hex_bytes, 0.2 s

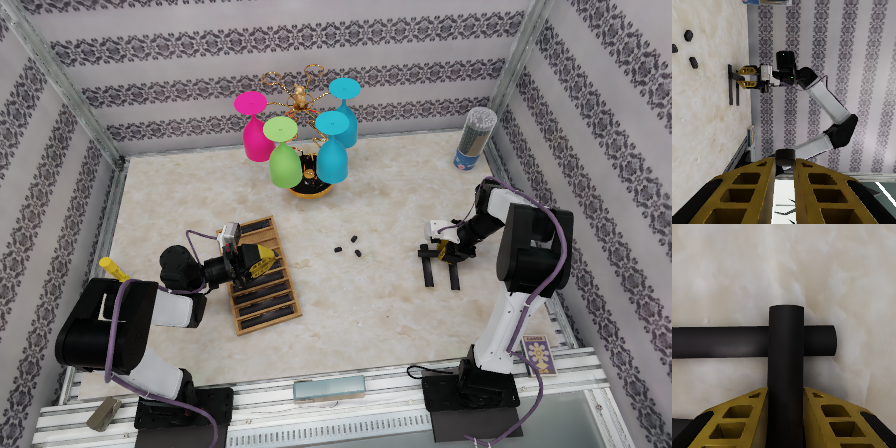R 270 913 478, -45 89 -2, 2 3 100, 19. L -147 760 389, 95 0 30, 0 -100 1, 10. Camera 933, 0 85 53, 100 0 0

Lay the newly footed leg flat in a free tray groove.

87A7E573B8106FF9D3FFF800800800800800800F38
